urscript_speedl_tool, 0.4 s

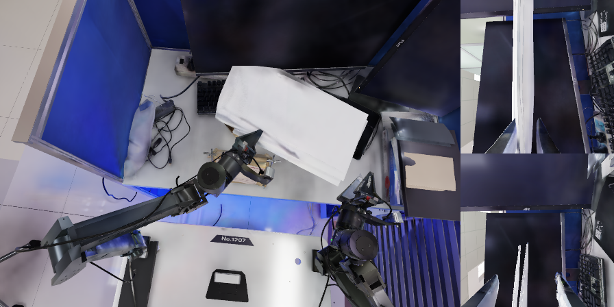R 353 631 127, 44 2 90, -1 100 -2, 49. L 78 604 238, 66 5 75, -6 100 -2, 19. Camera 906, 1 96 30, 100 -1 0

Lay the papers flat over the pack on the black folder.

speedl(in_tool([0.001, 0.000, -0.002, 0.01, 0.01, 0.01]), a=5) # right
rq_move(109) # right
speedl(in_tool([0.096, 0.058, 0.220, 0.00, 0.32, 0.00]), a=5) # left
rq_move(254) # left
